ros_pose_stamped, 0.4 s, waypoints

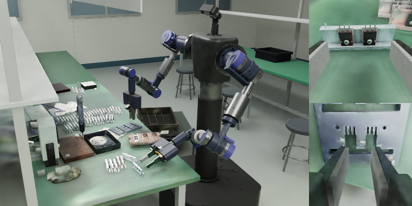R 398 -249 72, 1 0 -100, 38 -92 0, 20. L 481 284 33, 92 18 -36, 19 -98 -1, 58. Camera 936 1678 903, -32 -88 -34, -94 34 0
right_pose: {position: {x: 0.3982, y: -0.2488, z: 0.0723}, orientation: {x: 0.981, y: 0.195, z: 0.004, w: 0.001}}
right_gripper: {position: 0.0201}
left_pose: {position: {x: 0.4805, y: 0.2839, z: 0.0326}, orientation: {x: -0.822, y: -0.075, z: -0.562, w: 0.055}}
left_gripper: {position: 0.0578}

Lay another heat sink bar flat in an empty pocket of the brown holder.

right_pose: {position: {x: 0.3981, y: -0.2487, z: 0.0723}, orientation: {x: 0.981, y: 0.194, z: 0.005, w: 0.000}}
right_gripper: {position: 0.0193}
left_pose: {position: {x: 0.4952, y: 0.2890, z: 0.0254}, orientation: {x: -0.821, y: -0.076, z: -0.563, w: 0.057}}
